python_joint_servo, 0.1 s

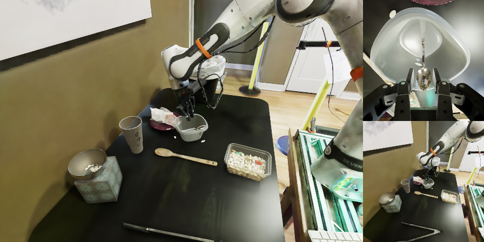R joints -26 43 16 -91 -14 114 4, 592 -133 117, -31 5 -95, -17 -98 0, 35. Camera 341 560 637, 32 -74 -59, -93 -38 -3
arm.servo_j([-0.447, 0.750, 0.278, -1.596, -0.239, 1.998, 0.077])
arm.gripper.move(0.035)

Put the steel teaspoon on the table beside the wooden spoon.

arm.servo_j([-0.446, 0.783, 0.272, -1.615, -0.249, 2.051, 0.073])
